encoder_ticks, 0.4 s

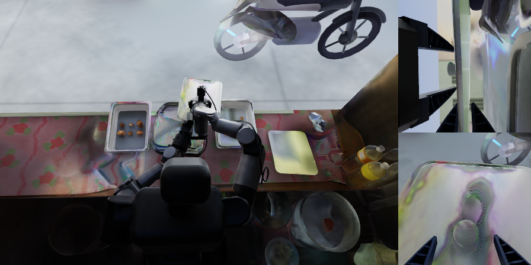R joints -102 -46 96 -82 -39 53 2, 654 -99 238, 85 0 -53, -1 -100 -1, 60. L joints -36 13 -42 -93 136 -35 -68, 564 -57 214, 93 -38 0, 0 0 -100, 11. Camera -139 -49 1292, 48 -3 -88, -3 -100 2
883,1528,3142,1113,1599,2652,2073,60,1639,2192,1572,988,3594,1649,1274,11

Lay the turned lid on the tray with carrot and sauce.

893,1545,3144,1148,1599,2634,2065,0,1640,2192,1572,988,3593,1649,1274,0
